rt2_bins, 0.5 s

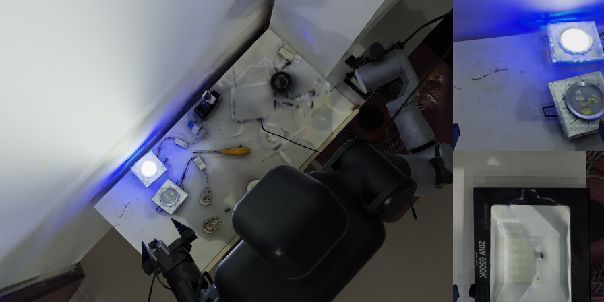R 117 -555 61, 5 -31 -95, -100 -1 -4, 103. L 253 212 120, 82 -14 -55, -15 -99 2, 103. Camera 156 30 1469, 9 -9 -99, -73 -68 0

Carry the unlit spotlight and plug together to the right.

0 129 174 134 130 127 127 14 128 128 128 128 128 128 0
